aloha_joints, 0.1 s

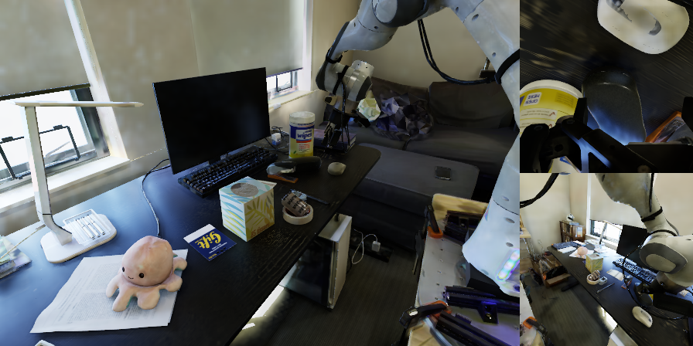R joints -21 43 -24 -101 56 134 -108, 533 -408 90, 30 18 -94, -48 88 2, 88. Camera 172 612 519, 50 -74 -44, -84 -54 -5
[-0.360, 0.757, -0.420, -1.758, 0.979, 2.345, -1.880, 1.00]

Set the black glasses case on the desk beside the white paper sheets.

[-0.377, 0.763, -0.406, -1.747, 1.001, 2.352, -1.905, 1.00]
